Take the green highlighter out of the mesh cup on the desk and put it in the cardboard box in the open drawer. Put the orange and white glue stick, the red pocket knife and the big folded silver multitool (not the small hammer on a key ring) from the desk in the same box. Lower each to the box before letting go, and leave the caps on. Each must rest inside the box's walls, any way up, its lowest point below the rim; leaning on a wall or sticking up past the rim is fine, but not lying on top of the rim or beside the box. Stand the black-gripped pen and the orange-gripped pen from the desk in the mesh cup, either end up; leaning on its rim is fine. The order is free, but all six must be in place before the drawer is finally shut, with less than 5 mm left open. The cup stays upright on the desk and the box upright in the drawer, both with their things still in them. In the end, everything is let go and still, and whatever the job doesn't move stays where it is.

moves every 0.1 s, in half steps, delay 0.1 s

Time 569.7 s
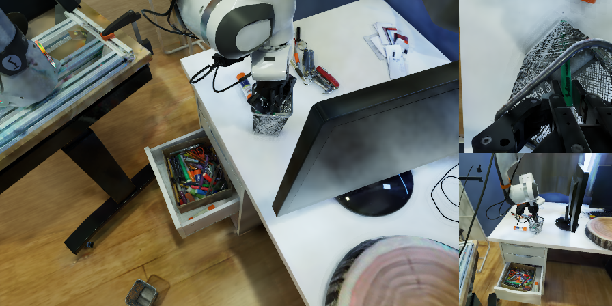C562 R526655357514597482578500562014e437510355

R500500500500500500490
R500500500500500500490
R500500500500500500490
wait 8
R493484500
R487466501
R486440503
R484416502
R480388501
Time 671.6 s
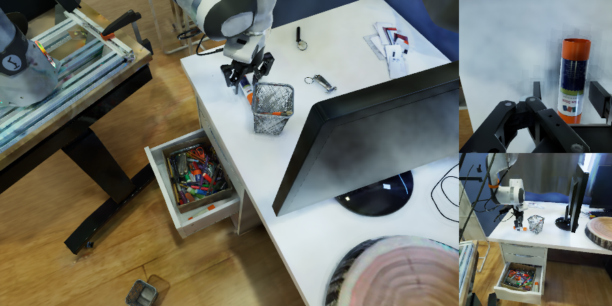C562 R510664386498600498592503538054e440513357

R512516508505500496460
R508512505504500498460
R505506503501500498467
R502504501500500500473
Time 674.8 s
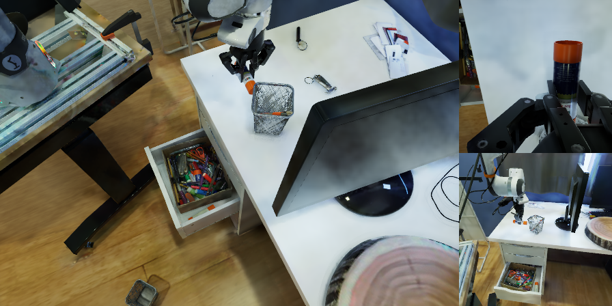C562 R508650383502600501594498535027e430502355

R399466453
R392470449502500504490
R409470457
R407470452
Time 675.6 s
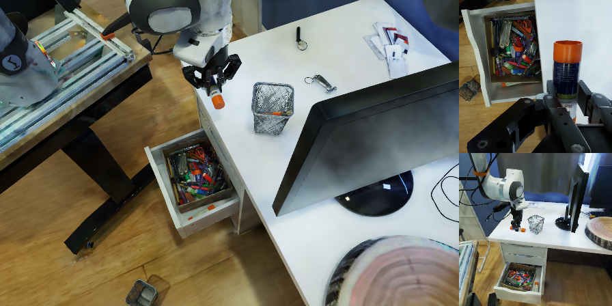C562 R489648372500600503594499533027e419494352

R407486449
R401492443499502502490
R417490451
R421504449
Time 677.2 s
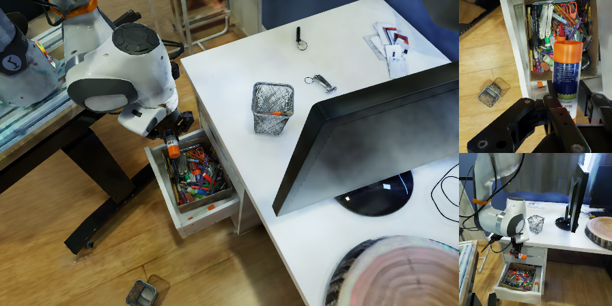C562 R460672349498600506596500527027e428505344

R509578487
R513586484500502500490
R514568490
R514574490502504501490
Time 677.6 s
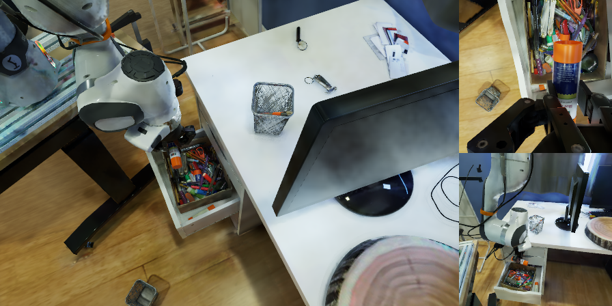C562 R461684347498600507597500526027e437515343

R515576488
R515584484503506499490
R513568487501506498490
R514572490501506498490
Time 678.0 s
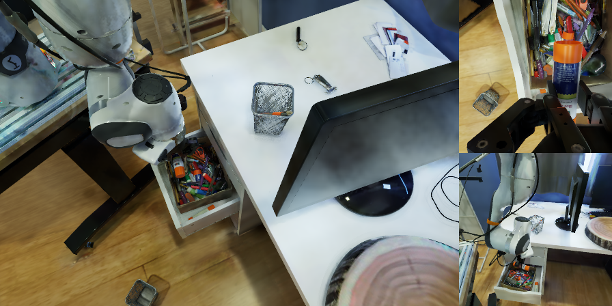C562 R461695345497600508597501526027e443527341

R515578491501506498490
R518586490500506500490
R517568492
R518572495
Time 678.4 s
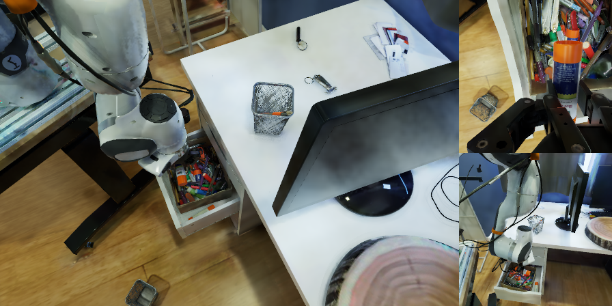C562 R462707344497600508597501524027e446539339

R518576498
R519586496
R518568498
R517572499
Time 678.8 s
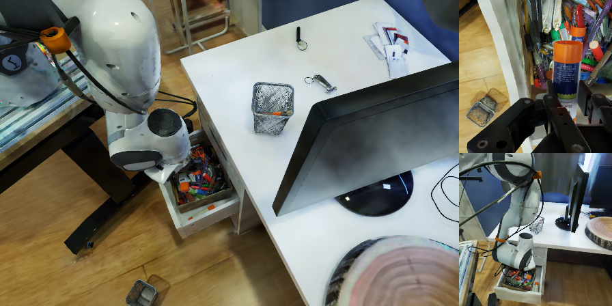C562 R462719343497600508597502524027e449550338

R519570500
R519568500
R521562501
R519548503
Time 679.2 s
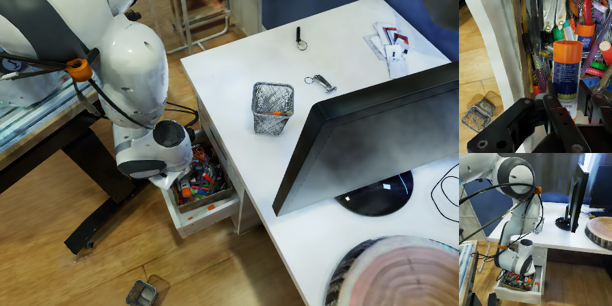C562 R462729343496600508597502523027e449561338

R519538503
R519528503
R518522505
R518516505
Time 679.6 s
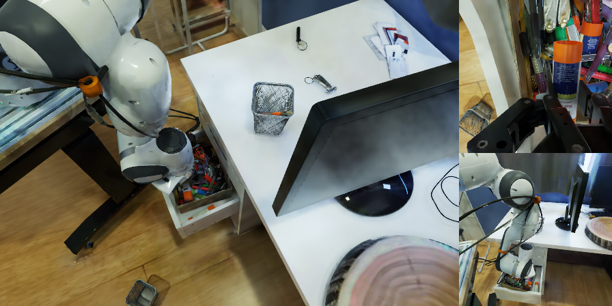C562 R463736343497600507597502523027e449568339

R518514505
R518512505
R516512505
R516508505
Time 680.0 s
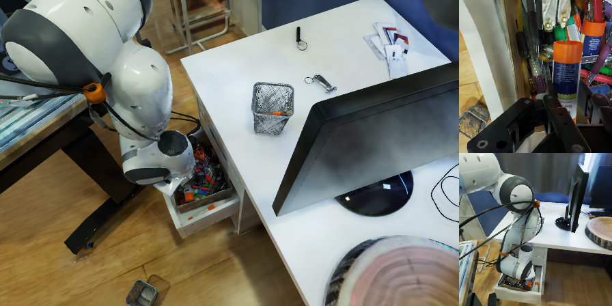C562 R463740343497600507597501524027e449572339

R514504504
R514498504
R514494504503504499517
R514490504503504499517
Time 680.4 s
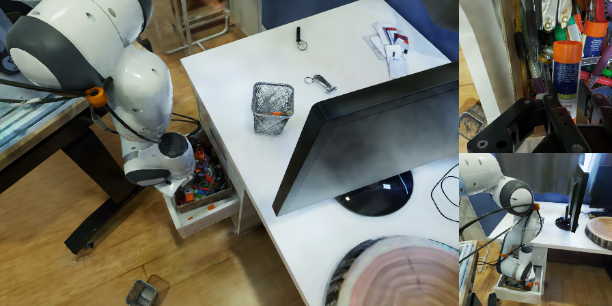C562 R463742343497600507597501524027e448574339

R512490503503504499517
R509490504503502499510
R504490501
R499490497
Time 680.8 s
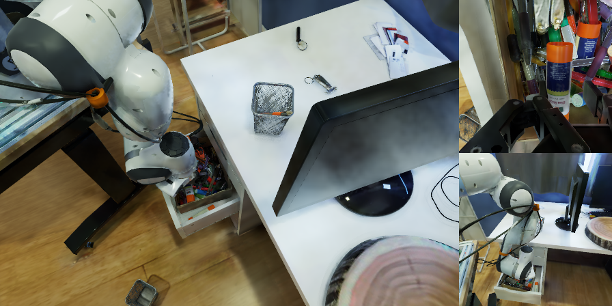C562 R465742344498600508597500523044e448574339

R498490496
R497492498
R494492501
R493494503
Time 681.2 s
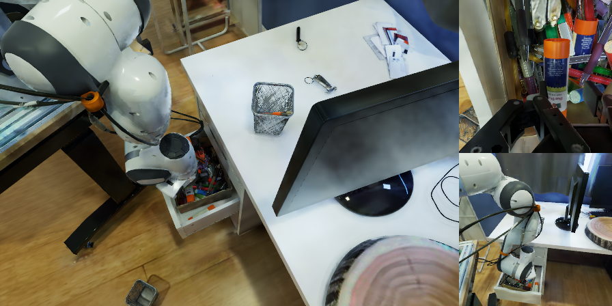C562 R466741343499600508598499522044e448573337

R493496503
R494496501
R497498501
hold
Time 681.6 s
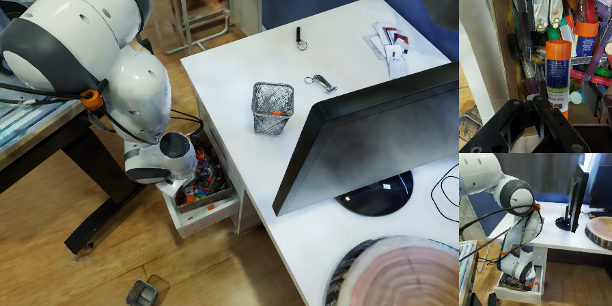C562 R465741343498600509598500522044e448572337

hold
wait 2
R501470498
R501438498500494500500
R501410498498480499493
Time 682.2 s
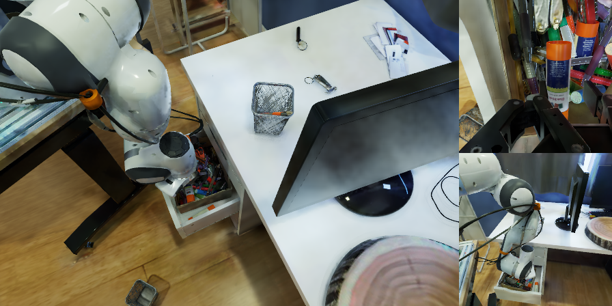C562 R465739343498600509598500522044e448570337

R498392499498464499493
R491404492497452501495
R482422484496448499500
R471446471496446499500
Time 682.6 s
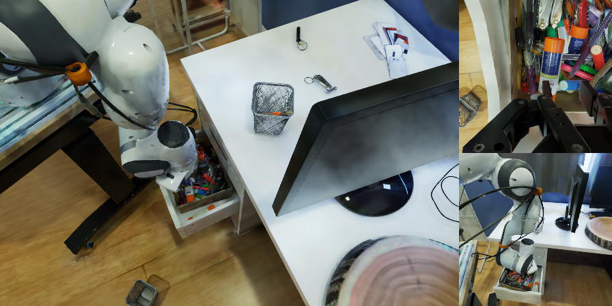C562 R466727343498600508593499538037e449560338

R466466464496444499500
R464480457496442499493
R466488454497442498493
R468492450498442496494
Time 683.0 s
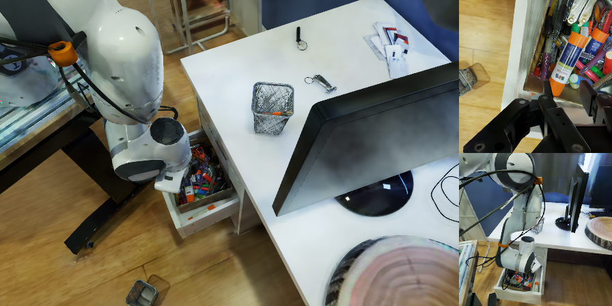C562 R461722338495600505579501562032e449554337

R470494451499444494500
R472496451502444494492
R472498451502442494492
R473502454502442494493
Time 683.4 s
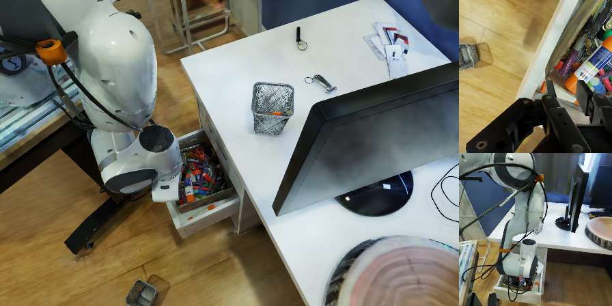C562 R454721329493600502559502581026e448553336

R474506452503442492500
R476514453503442492493
R478524457503440492493
R484534463503440492493
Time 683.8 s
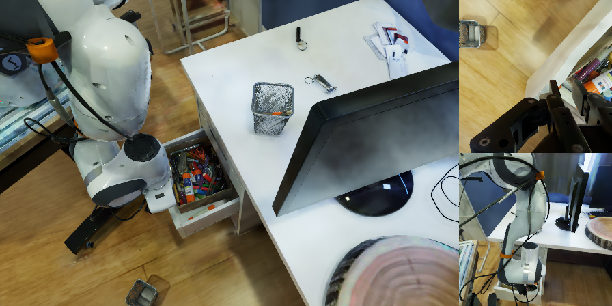C562 R450719322494600500538502592021e448553335

R487542468503440492500e504566505
R491552473504438493493e498570496
R496556473504440493493
R503562473505442492495
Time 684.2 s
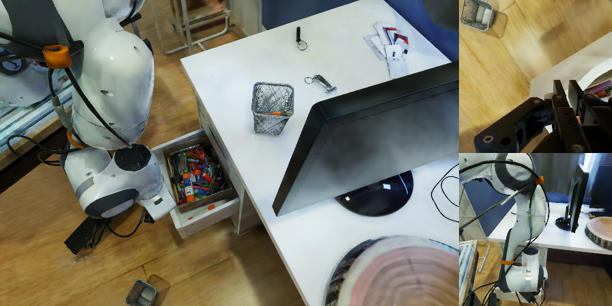C562 R445722316495600499507502600010e448559337

R504566476505442492500
R506558487505456492500e484562477
R506556494504460493492e480556472
R511552498505466492492
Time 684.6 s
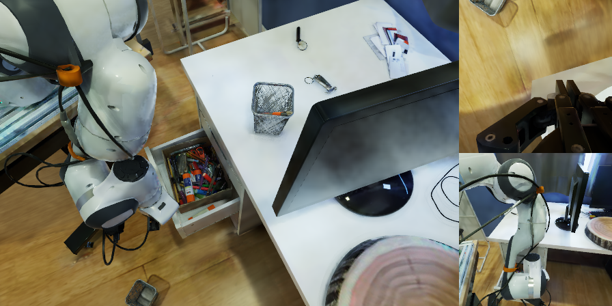C562 R444727312496600498485502599008e448566336

R512550496504470493494
R512546493504476493500
R510542495503480495500e480536472
R510540499503482495500e478534471
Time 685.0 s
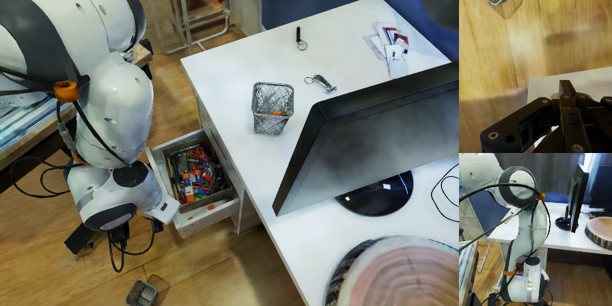C562 R445732312497600498469501595000e446570334

R510540499503482495500
R510540499503482495500
R509540497503484495500
R510534499503490495500
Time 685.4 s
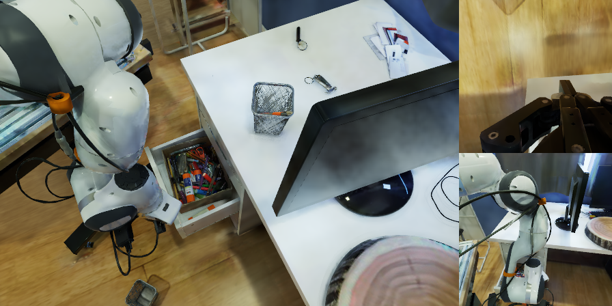C562 R445734311498600499462500592000e445571331

R509530501503494495500
R508526503503496495500
R508522503503496495500
R507522504503496495500
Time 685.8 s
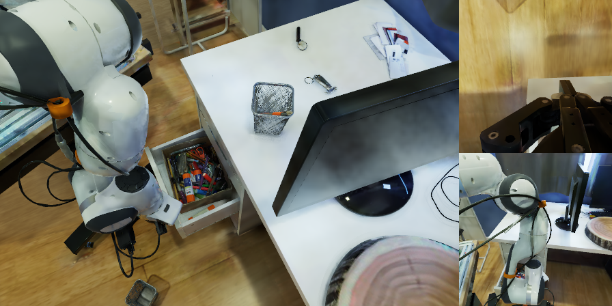C562 R445736311498600499459501591000e444573331

R507520504
R507518504e488516485
R504514505e488512485
R503506502
